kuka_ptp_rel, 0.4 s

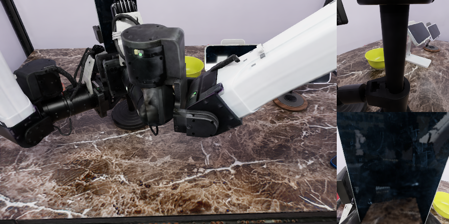R joints 81 123 81 39 56 1, 263 108 222, 94 35 -4, 35 -94 2, 71. L joints -30 114 24 85 25 2, 322 130 104, 57 -82 -8, -82 -57 1, 16. Camera -157 32 435, 75 -1 -66, -2 -100 -1

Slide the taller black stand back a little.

R: PTP_REL {A1 -0.02, A2 0.02, A3 0.06, A4 -0.31, A5 0.17, A6 0.13}
R: GRIP(55.2)
L: PTP_REL {A1 0.05, A2 -0.10, A3 0.07, A4 -0.31, A5 0.15, A6 0.17}
L: GRIP(0.0)
